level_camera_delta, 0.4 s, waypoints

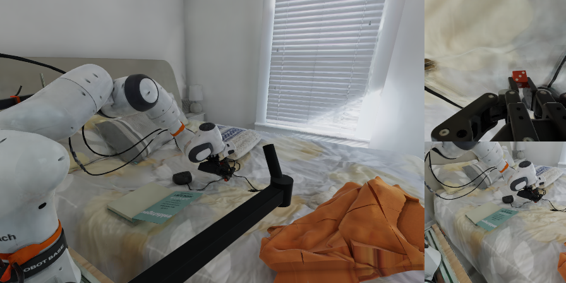R 74 553 1046, 28 89 36, -83 4 56, 15. Camera 585, 0 32 95, 100 0 0

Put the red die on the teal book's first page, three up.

R441449454474498513485
